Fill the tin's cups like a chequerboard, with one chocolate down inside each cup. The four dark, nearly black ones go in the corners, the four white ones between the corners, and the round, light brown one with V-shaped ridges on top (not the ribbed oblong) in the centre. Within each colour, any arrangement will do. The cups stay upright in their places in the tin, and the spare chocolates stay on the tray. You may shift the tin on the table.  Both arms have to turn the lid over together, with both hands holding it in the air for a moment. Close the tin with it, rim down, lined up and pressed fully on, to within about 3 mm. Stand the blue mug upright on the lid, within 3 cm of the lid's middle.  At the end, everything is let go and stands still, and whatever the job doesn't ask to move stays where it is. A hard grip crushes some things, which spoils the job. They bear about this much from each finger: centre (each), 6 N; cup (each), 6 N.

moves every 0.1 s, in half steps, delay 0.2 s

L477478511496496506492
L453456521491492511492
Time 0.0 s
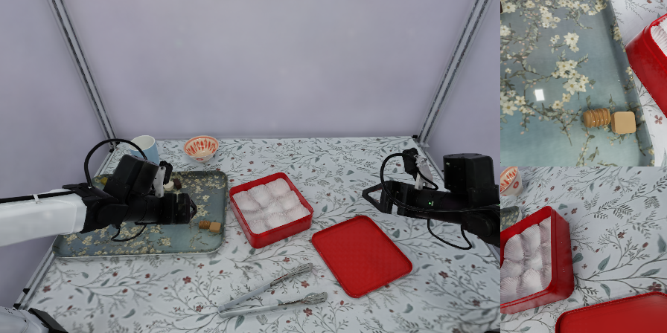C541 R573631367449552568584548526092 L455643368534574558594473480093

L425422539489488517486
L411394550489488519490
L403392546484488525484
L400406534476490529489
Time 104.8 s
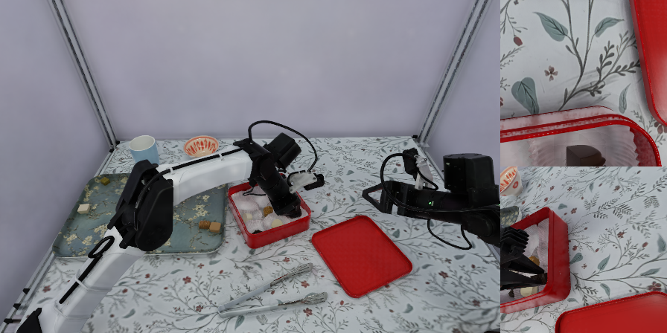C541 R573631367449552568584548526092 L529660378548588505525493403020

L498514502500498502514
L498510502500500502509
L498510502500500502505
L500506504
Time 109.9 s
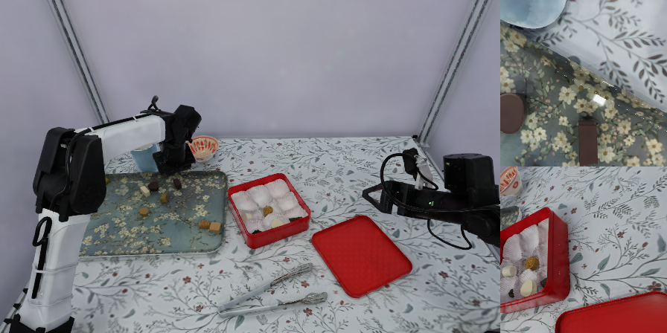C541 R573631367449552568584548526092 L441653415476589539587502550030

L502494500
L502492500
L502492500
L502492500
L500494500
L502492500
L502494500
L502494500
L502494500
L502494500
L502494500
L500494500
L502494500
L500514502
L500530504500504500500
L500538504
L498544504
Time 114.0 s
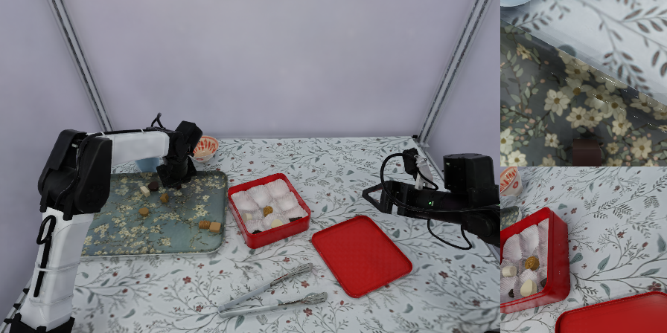C541 R573631367449552568584548526092 L441665415477589540587501548015

L500496500500500500509
L500496500
L500496500
L500496500
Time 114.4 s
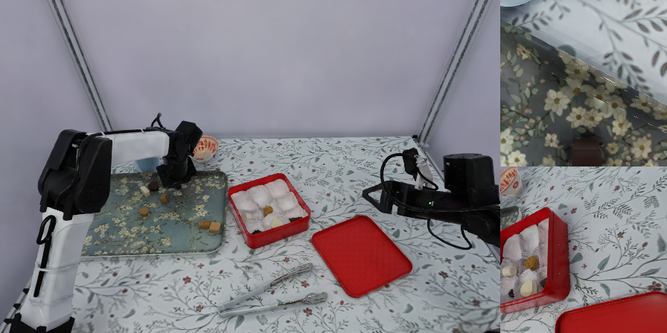C541 R573631367449552568584548526092 L441665415477589540587501548015

L500496500
L500496500
L500496500
L500496500
L500496500
L500496500
L500496500
L500496500
L500496500
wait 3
L500496502
L500496502
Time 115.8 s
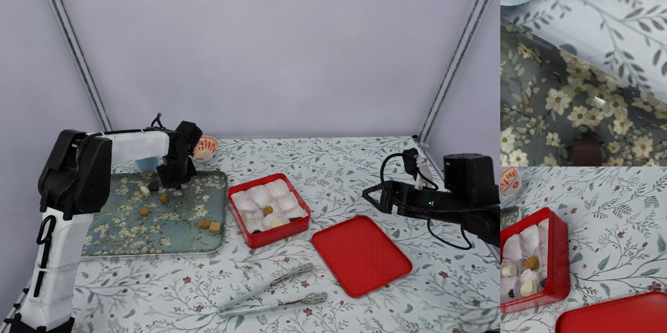C541 R573631367449552568584548526092 L441665415477589539587502548015

L500496502
L500496502
L500496502
L500496502
L500496502
L502496502
L500496502
L502458504
L502420504
L516388501502510502500
L527376492500520504500
L548402471495540508500
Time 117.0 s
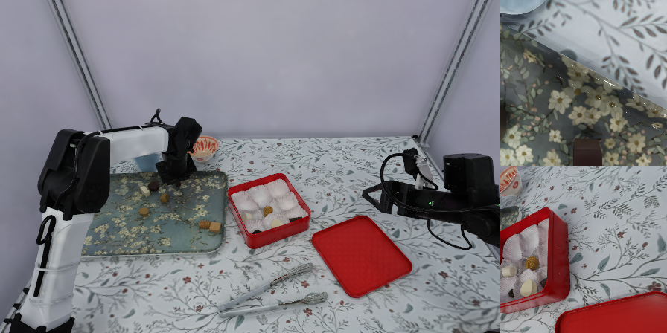C541 R573631367449552568584548526092 L441660416477589539588502548015

L567434458491554513500
L587470450487566515500
L599488450487574517500
L597494456489576515500
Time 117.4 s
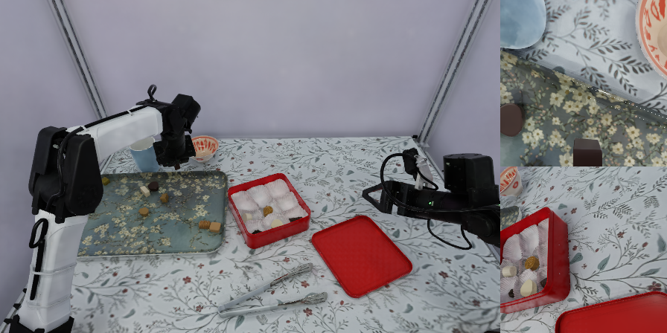C541 R573631367449552568584548526092 L445644415481588543594504535015

L591490460491574515500
L589488460493574516500
L593488460493574514500
L597486458493576514500
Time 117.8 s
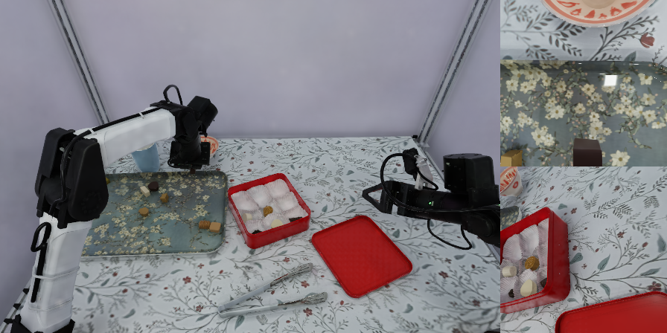C541 R573631367449552568584548526092 L459644409489590543599512500015

L599482460493576512500
L599484462495576512500
L597494462493576514500
L595510458489576517500
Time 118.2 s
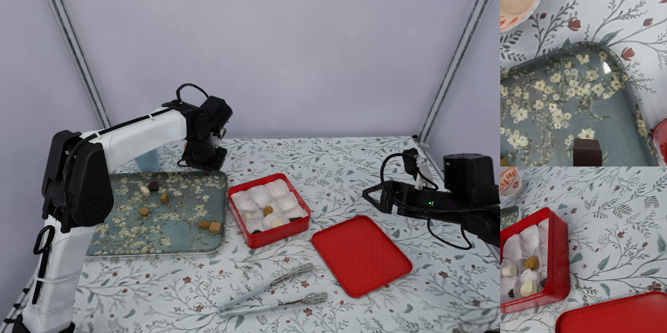C541 R573631367449552568584548526092 L471641404499590543592517466015

L595522458487576519500
L587546456483572521500
L577562453480568523500
L553580459478548523500
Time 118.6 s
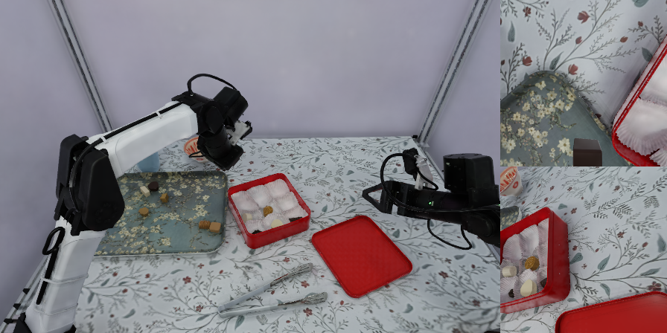C541 R573631367449552568584548526092 L485635401509590542574522437015

L532590468479532521500
L516596475479518517500
L507596480481510515500
L509588483483508511500
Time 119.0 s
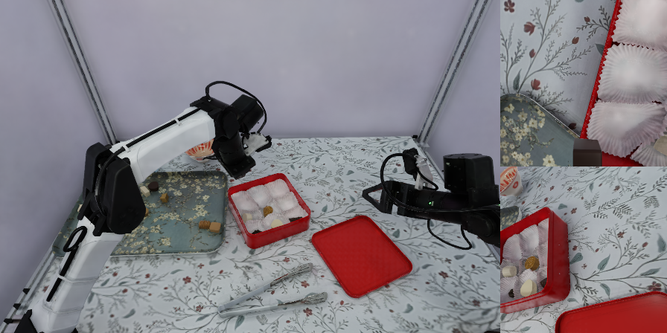C541 R573631367449552568584548526092 L492642398509594534557523421015

L509584485485506511500
L509570485487504509500
L509556485490504507500
L511542487492502503500
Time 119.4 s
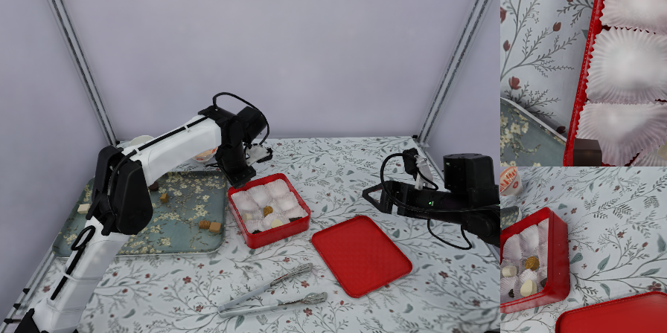C541 R573631367449552568584548526092 L491649397505596528554521418015

L511534487494502502500
L511532487494502502500
L511532487494502502500
L511532489494502502500
L511532489494502504500
L507526492
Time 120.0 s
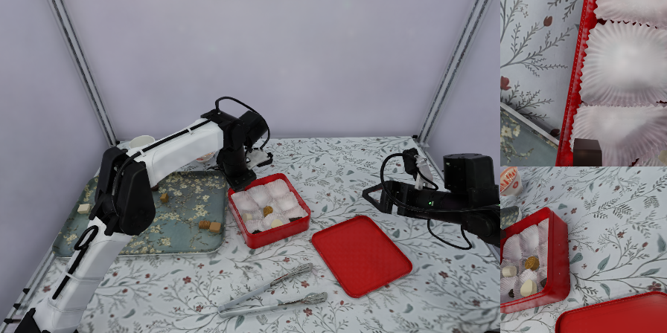C541 R573631367449552568584548526092 L491652396504596527553520418015

L502512498
L500494502
L500484504
L500484504
